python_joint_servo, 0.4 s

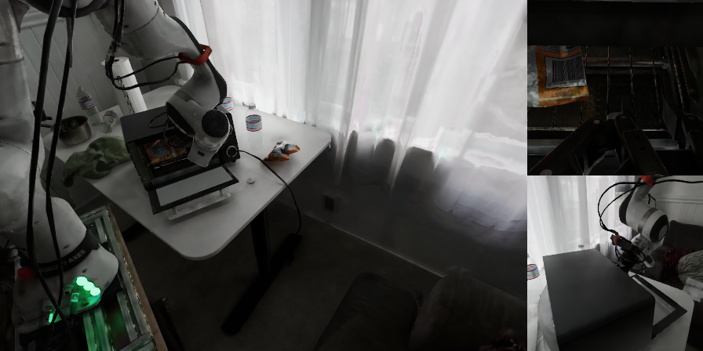R joints -11 21 28 -139 91 146 29, 448 260 91, 12 75 -65, 99 -15 1, 35. Camera 168 -574 640, 41 65 -63, 81 -58 -7
arm.servo_j([-0.191, 0.360, 0.489, -2.431, 1.589, 2.546, 0.502])
arm.gripper.move(0.035)

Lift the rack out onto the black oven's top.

arm.servo_j([-0.184, 0.365, 0.483, -2.427, 1.588, 2.542, 0.508])
